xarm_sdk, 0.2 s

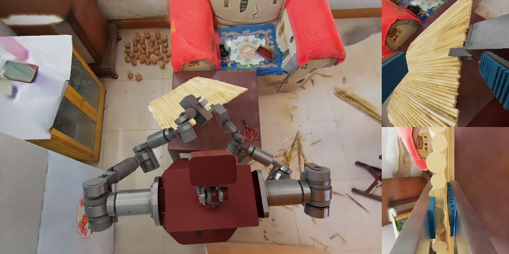R 498 -95 228, 78 30 -55, -48 -28 -83, 9. L 449 -37 380, 53 -39 -75, -74 -65 -19, 73. Camera -20 50 1416, 33 -1 -95, -6 -100 -1
right.set_servo_cartesian([497.5, -95.0, 228.2, -123.3, -4.3, -66.2])
right.set_gripper_position(105)
left.set_servo_cartesian([449.4, -37.2, 380.0, -166.0, -39.0, -57.7])
left.set_gripper_position(843)

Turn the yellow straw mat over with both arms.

right.set_servo_cartesian([491.7, -96.4, 215.7, -123.3, -4.3, -66.2])
right.set_gripper_position(224)
left.set_servo_cartesian([450.3, -32.5, 379.9, -167.5, -38.9, -55.4])
left.set_gripper_position(850)
